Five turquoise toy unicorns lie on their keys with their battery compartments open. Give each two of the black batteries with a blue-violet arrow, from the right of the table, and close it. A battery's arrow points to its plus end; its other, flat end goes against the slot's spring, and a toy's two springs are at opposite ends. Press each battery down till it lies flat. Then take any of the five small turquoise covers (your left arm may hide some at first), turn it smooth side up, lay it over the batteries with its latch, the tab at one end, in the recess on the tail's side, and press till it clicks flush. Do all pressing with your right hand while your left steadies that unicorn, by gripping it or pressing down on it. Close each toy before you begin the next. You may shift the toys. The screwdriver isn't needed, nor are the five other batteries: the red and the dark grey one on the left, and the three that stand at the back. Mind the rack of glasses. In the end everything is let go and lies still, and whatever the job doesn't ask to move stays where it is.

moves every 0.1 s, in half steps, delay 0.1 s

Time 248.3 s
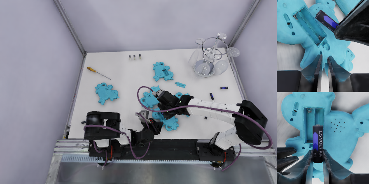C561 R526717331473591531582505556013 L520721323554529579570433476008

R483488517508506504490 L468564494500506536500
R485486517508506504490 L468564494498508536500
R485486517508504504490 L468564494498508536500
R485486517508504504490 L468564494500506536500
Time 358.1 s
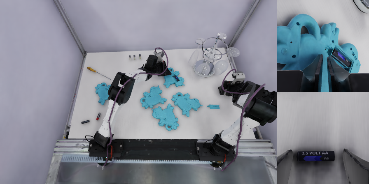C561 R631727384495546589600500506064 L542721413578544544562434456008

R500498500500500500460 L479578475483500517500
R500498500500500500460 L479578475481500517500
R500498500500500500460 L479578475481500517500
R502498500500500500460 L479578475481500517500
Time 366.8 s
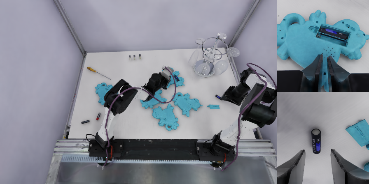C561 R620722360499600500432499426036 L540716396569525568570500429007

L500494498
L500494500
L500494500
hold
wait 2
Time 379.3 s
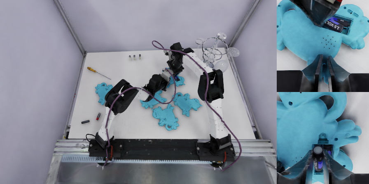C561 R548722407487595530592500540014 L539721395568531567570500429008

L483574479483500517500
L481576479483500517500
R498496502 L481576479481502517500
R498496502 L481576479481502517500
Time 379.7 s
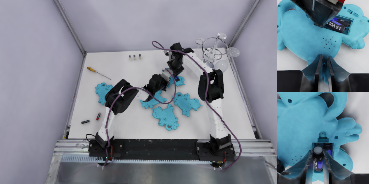C561 R548722407487595529592500539014 L539721395568531567570500429008

R498496502 L481578477481502517500
R498496502 L483576477481502517500
R504498490496498498490 L483576477481502517500
R507502478490498496490 L483576477481502517500
R511504469486498495490 L483576477481502517500
R512504463484498493490 L485576477481502517500
R513502469486498495490 L483576477481502517500
R511504471488498495490 L483574477483502517500
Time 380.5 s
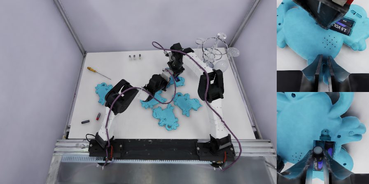C561 R549722405488596525592501540014 L539721395568531567570500429008

R505502486494498496514 L483574479483500517500
R500500500500498500508 L483574477483500517500
R496484510508500502507 L483576479481500517500
R491466524516500505500 L481576479481500517500
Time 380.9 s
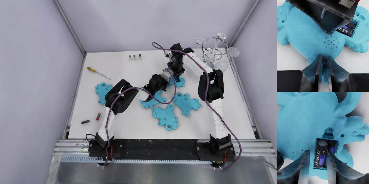C561 R550723403489597523592501540022 L539721395568531567570500429008

R491460530520500505500 L481576479481500517500
R492452534522500505500 L481574479483500517500
R493454530520500505500 L481574479483500517500
R495454524518500503500 L481576479481500517500
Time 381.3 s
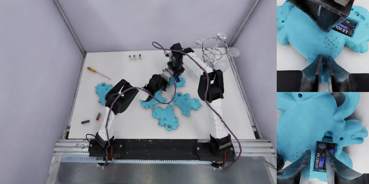C561 R549722404488596525592501540021 L539721395568531567570500429008

R495456522516500503500 L481576479481500519500
R495458520516500503500 L481576479481500519500
R497460520516500503500 L481576479483500517500
R497462520514500503486 L483574479483502517500
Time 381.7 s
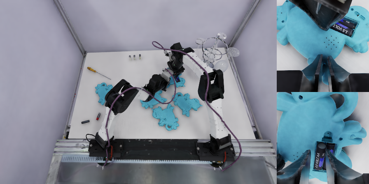C561 R549721405488596526592501540021 L539721395568531567570500429008

R497470518512500501486 L483574479483502517500
R500494510506500500490 L481576479481500517500
R502518504500500498500 L481576479481500517500
R502532500496498496500 L481576479481500517500
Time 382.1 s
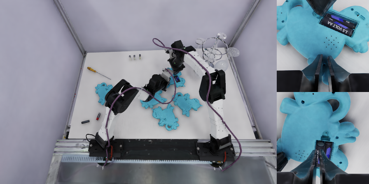C561 R548717407486594532592500539004 L539721395568531567570500429008

R504542496492498494500 L481576479481500517500
R507558484486500493500 L481576479483500517500
R511574475480500491500 L481576479483500517500
R516602457469500487500 L481576479483500517500
R521628441459498484500 L481576479481500519500
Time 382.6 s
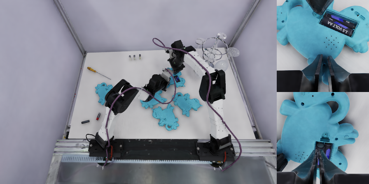C561 R548717408486594532592500539003 L539721395568531567570500429008

R528648425451498482500 L481576479481500519500
R534652410447498481500 L481576479481500517500
R530630416451500482500 L481576479481500517500
R528624419453498482500 L481576479481500517500
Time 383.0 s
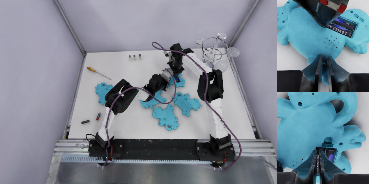C561 R549724406489596527592500539003 L539721395568530567570500428008

R526620421455498484500 L481576479481500517500
R526616425457498484500 L481576479481500517500
R526616425457498484500 L481576479481500517500
R526616425457500484500 L481576479481500517500
R526616425457498484500 L481576479483500517500
R526616425457498484500 L481576479483500517500
R526616423457498484500 L481576479481500519500
R526616423457500484500 L479578479481500519500
R526616423457500484500 L479578477481500519500
R528616423455498484500 L481576479481500517500
R519576443467498488500 L481576479481500517500
R512536465480498493500 L481576479481500517500
R505496488494500496500 L481576479481500517500
R496458508504500502500 L481576479481500517500
R498460506502498502518 L481576479481500517500
R500468504500498500518 L481574479483500517500
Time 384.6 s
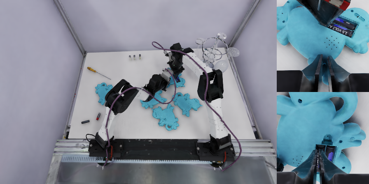C561 R549721407488595528592500539005 L539721395568530567570500429008

R506492490494498498513 L481574479483500517500
R507508480490498496500 L481574479483500517500
R507512482490498496500 L481576479481500519500
R505510484490498496500 L481576477481500519500
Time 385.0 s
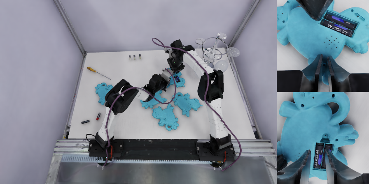C561 R548717408488595530592500539021 L539721395568530567570500429008

R505510486490498496500 L481576477481502517500
R505510486492498498500 L481574479481502517500
R503516488492498498500 L481574479481502517500
R503520488492498498500 L483574477481500517500
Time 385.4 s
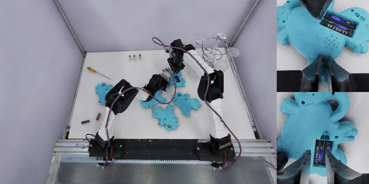C561 R549716408488595529592500539021 L539721395568530567570500429008

R502520490492498498500 L483574477481502517500
R502520492494498498500 L483574477481502517500
R500518496 L481574479483500517500
R498516498 L483574477483502517500
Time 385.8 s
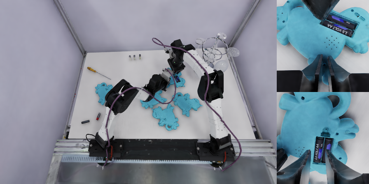C561 R549716406488595527592500540021 L539721395568530567570500429008

R498516498 L483574477481502517500
R500512500 L481576479481500517500
R500504500 L481576477481500517500
L483574477481502517500
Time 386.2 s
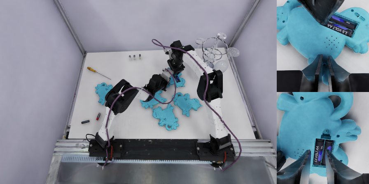C561 R549719406489596526592500540021 L539721395568530567570500429008

L481574479483500517500
L481574479483500517500
R508500496502514498500 L483574477483502517500
R515502489504530494500 L481576477481500517500
R513500489504528496500 L481578477481500519500
R510482502510524498500 L481578477481500519500
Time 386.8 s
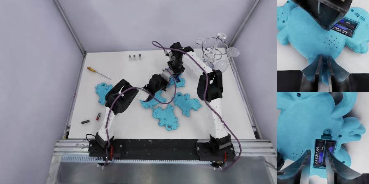C561 R550723404492597523593500536021 L539721395568530567570500429008

R503464514514516499500 L479576479481500519500
R501464514514512499500 L481576479481500517500
R501464514512510499500 L481576479481502517500
R501464514512508499500 L481576477481502517500
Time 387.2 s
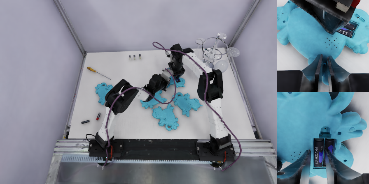C561 R551724403494597523595499531021 L539721395568530567570500429008

R499466512512506501500 L481574477481500517500
R498468510510504502500 L483574477481502517500
R496480506506502502500 L483576477481502517500
R498496500 L481576479481500519500
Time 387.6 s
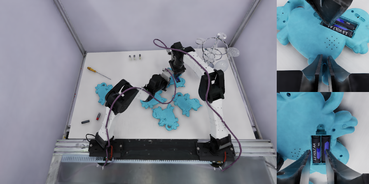C561 R551719405494596528596497528021 L539721395568530567570500429008

R498510496 L483574477481502517500
R498512496 L481574477481502517500
R498512496 L481574479481500517500
R498512496 L483574477481502517500
R498512496 L483574477481502517500
R498512496 L481574477481502517500
R498512496 L483574477481502517500
R498512496 L483574477481502517500
R498510496 L483574475481502517500
R500510498 L483574477481502517500
R500510498 L483574477481502517500
R500506498 L483574477481502517500
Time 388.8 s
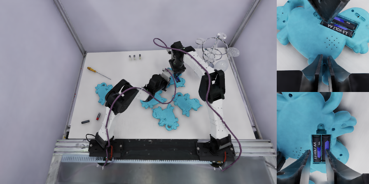C561 R551718405495596529596497527021 L539721395568530567570500429008

L483574477481502517500
L483574477481502517500
R500496500 L483574477481502517500
R500498500500498500486 L483574477481502517500
